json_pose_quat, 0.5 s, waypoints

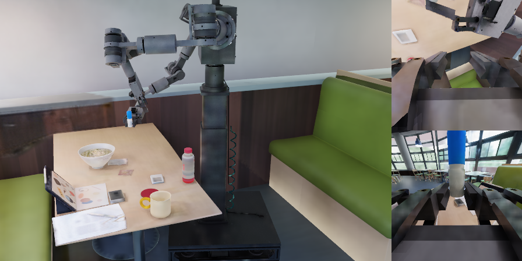R 502 -1 273, 9 99 -10, 100 -9 0, 26. L 417 -22 365, -26 -41 -87, 13 -91 39, 45. Base. Camera 223 1920 934, -4 -94 -34, -100 4 0
{"right": {"position": [0.502, -0.001, 0.273], "rotation": [0.453, -0.545, -0.502, -0.496], "gripper": 0.026}, "left": {"position": [0.417, -0.022, 0.365], "rotation": [0.208, 0.967, 0.035, -0.141], "gripper": 0.045}, "base": [0.000, 0.000, 0.000]}

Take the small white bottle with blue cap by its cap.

{"right": {"gripper": 0.022}, "left": {"position": [0.480, 0.009, 0.363], "rotation": [0.070, 0.960, 0.264, -0.059], "gripper": 0.046}}
